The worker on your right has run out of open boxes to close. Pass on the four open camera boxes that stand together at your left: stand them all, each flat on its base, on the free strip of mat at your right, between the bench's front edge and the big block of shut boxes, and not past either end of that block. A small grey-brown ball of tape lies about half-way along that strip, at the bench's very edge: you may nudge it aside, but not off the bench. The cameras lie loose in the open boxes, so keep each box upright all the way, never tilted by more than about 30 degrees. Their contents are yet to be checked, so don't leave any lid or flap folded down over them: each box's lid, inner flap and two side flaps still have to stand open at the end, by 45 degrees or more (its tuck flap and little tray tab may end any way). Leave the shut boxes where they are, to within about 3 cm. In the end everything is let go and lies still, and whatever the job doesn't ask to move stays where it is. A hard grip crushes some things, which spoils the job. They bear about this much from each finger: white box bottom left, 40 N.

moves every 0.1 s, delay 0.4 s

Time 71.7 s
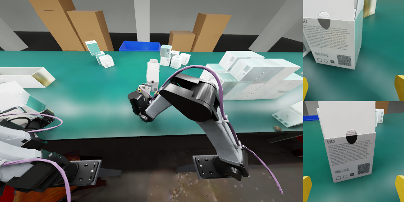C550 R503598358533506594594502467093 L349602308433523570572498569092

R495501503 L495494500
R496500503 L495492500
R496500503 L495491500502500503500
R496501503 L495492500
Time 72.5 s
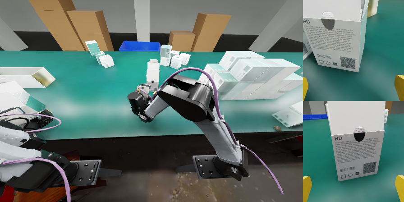C550 R500599360530506595595501470093 L346602309433523570572497570092

R501504499498500497500
R501502499
R500501500
hold
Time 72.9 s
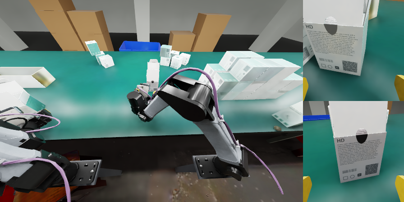C550 R500598360530506595595501470093 L345601309432521571572498570092

hold
hold
hold
R498498506 L496499502
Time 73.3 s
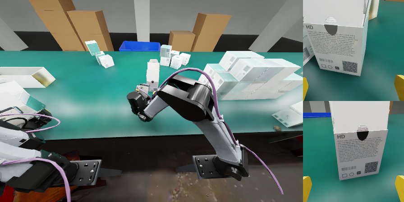C550 R500600360530507595595498470093 L345601309432521571572498569092

R496498512501500502500 L492498504
R498498516 L489498506
R503501516 L489501505
R507503513 L489506504498500497500
R508503511 L489510503497500495500
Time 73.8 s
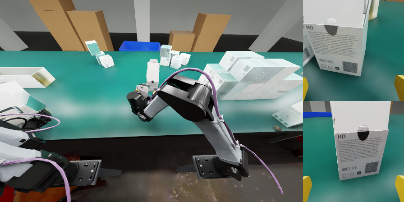C550 R499599361530507595595499470093 L345601309432520571572498569092

R507502510 L489512503497500494500
R507502509 L489514503496500494500
R508501509 L490514503496500494500
R509501509 L489515503496500494500
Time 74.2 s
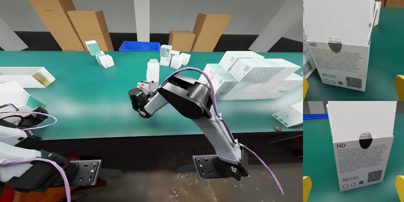C550 R501599366531507595595500469093 L340597311431515571572499570092

R510501509 L489516502496500493500
R510500509 L489517502496500493500
R510500508 L489519502496500493500
R509500508502499502500 L490520503496500493500
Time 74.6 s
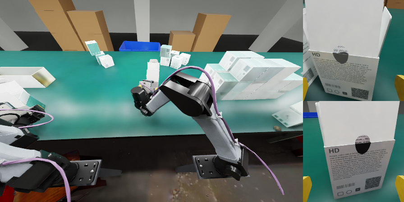C550 R504599369531507595595498469093 L336596313431515571572500570092

R509500507502499502500 L490521503496501492500
R510500507502499502500 L490522503496501492500
R510501508502499503500 L489522502496500492500
R511501508502499503500 L487522501496499492500
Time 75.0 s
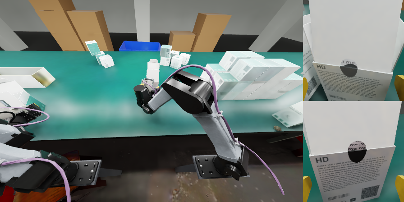C550 R507599372531508595595497469093 L332595314431514571571500570092

R509501510503498503500 L489522504496501493500
R507500512503496502500 L492522507496503493500
R503500513503493502500 L496522509496507493500
R500500513502491502500 L499522510495509493500
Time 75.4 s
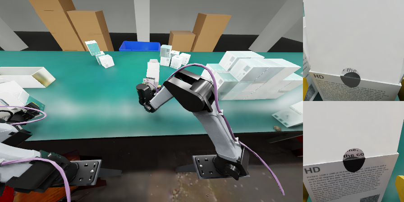C550 R508599375530508595595497470093 L329595316432514572573500569092

R499499509503493503500 L501522508495508492500
R497498508503493503500 L503522508496508492500
R496498507503492503500 L504523508496508492500
R495497507503491503500 L503523509496509492500
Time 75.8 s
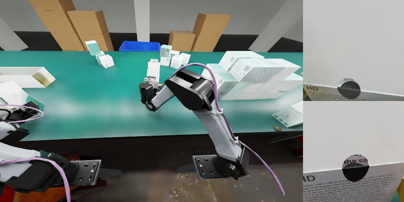C550 R509600379525509597597497476093 L325595319435514575576500565092

R497495508504491504500 L501523509496509492500
R499495507504490504500 L501523509496510492500
R499496505504491504500 L501523507496509492500
R500496502503494503500 L503524504496506492500
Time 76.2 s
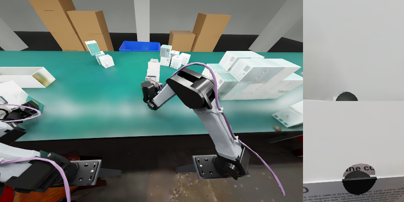C550 R509601382519510598598496482093 L325594321441514579580501560092

R499496499503496503500 L504523501496504492500
R498495497504497503495 L504523501496502492495
R499495496504498503495 L504523500496502492495
R500495496504499503490 L504523501496501492490
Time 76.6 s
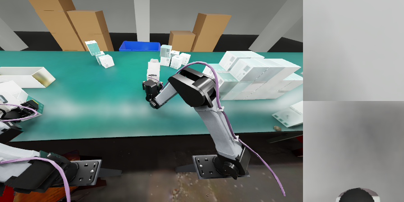C550 R509601385511510599599497489093 L324594323447514584585501553092

R500495496504499503490 L505521501496502492490
R499495497503499503490 L505519501497501493490
R499495498503499503490 L504519499497501493490
R499496498502500503491 L504519499497500493495
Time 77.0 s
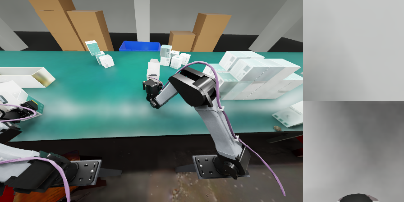C550 R509601386509510599600497491087 L323595323448515584585501552087

R500496499502500503492 L504518499497500493495
R500496500501501502495 L504517499497499494495
R500497500501501502495 L504516499497499494505
R500497501501501502505 L504516499497499494500
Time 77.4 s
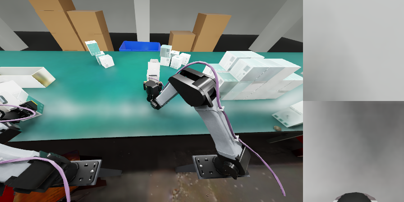C550 R509600385508509599600497492082 L323595323449515585586501551084

R500497501 L504516499497499494500
R500497501 L504516499497499494500
R499497501 L504516499497499494500
R500497501 L504516499497499494500
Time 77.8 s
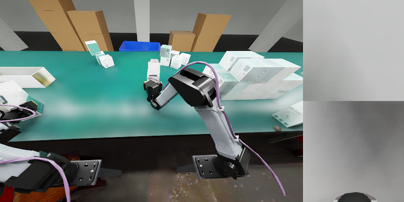C550 R509600385508508599600498492081 L323595323449515585586501551084

R500497501 L504516498497499494500
R500497501 L504516498497499494500
R500498501 L504516499497499494500
R500498501 L504516499497499494500
R500498501 L504516498497499494500
R500498501 L504516499497499494500
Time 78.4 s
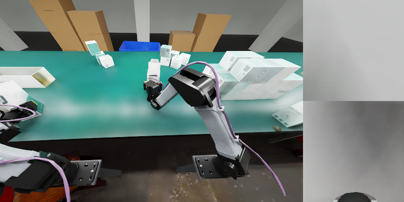C550 R509600385508508599600499492081 L323595323449515585586501551084

R500498501 L504516499497499494500
R500498501 L504516499497499494500
R500494500 L505513499497499494500
R501491500 L506509499497499494500
R504481499 L512500501497499494500
R508471498 L517492503497500494500
R516462493500502499500 L526483507497500494500
R524452489500503499500 L535473511499501495500
R533447486502505500500 L541467515501503497500
R539447485503508501500 L542462518503503499500
R543455482503509501500 L538457519506503502500
